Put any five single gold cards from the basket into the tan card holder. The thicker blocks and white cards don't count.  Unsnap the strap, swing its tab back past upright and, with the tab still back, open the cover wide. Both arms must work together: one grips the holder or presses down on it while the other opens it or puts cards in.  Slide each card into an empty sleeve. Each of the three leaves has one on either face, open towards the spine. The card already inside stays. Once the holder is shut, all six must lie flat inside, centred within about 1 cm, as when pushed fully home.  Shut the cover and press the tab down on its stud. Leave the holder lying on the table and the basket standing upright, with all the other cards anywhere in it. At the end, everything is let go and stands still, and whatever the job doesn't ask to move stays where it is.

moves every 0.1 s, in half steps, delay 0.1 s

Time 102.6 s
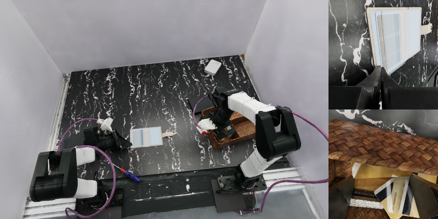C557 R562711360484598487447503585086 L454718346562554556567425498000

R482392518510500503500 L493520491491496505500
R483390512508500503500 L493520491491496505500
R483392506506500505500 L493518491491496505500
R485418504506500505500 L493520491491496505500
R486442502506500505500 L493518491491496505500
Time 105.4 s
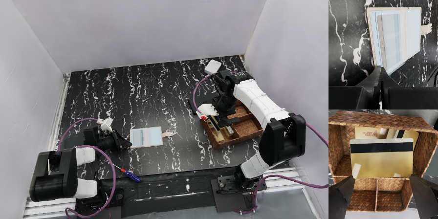C557 R561690364482598494462499593086 L454718346562554556567425498000

R532506520495552493500 L493520491491496505500
R534506524497552494500 L493520491491496505500
R536506524497552492500 L493520491491496505500
R538506524497552492500 L493520491491496505500
R538504524499552490500 L493520491491496505500
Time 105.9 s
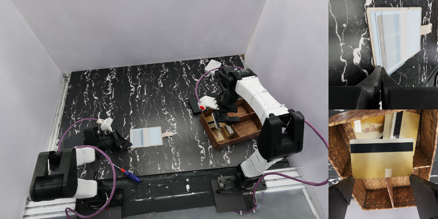C557 R564690366482598495486503599086 L454718346562554556567425498000

R539504526499552490500 L493520491491496505500
R540504524499552488500 L493520491491496505500
R541504527499552488500 L493520491491496505500
R541506527499552488500 L493520491491496505500
R541506527497552488500 L493518491491496505500
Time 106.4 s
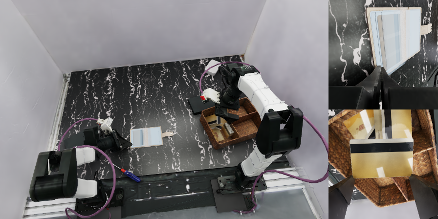C557 R568689369484599498514505599086 L454718346562554556567425498000

R541506527499552488500 L493520491491496505500
R541506527499552488500 L493520491491496505500
R544506525497552488500 L493520491491496505500
R543504527499552488500 L493520491491496505500
R543504527497552488500 L493520491491496505500
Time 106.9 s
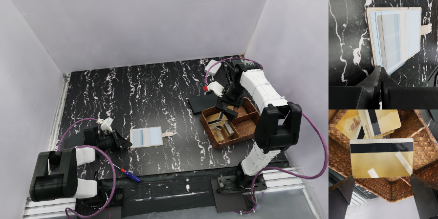C557 R572689372486599500541506591086 L454718346562554556567425498000

R542506521497552488500 L493518491491496505500
R542506521497554488500 L493518491491496505500
R544506519497554488500 L493518491491496505500
R544506519495554487500 L493518491491496505500
R544504521495552487500 L493518491491496505500
